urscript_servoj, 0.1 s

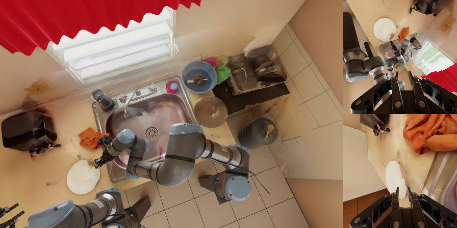R joints -29 -136 -98 7 124 59, 360 359 234, -21 76 -61, 15 -59 -79, 28. L joints -1 -94 -83 -151 67 21, 245 571 586, 38 -78 -49, 86 9 51, 35. Camera 173 -26 1395, 28 -10 -95, -34 -94 0
servoj([-0.5127, -2.3811, -1.7119, 0.1292, 2.1661, 1.0308]) # right
rq_move(172) # right
servoj([-0.0192, -1.6398, -1.4472, -2.6314, 1.1678, 0.3711]) # left
rq_move(154) # left

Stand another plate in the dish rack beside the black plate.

servoj([-0.4990, -2.4299, -1.6847, 0.1600, 2.1552, 1.0432]) # right
rq_move(152) # left
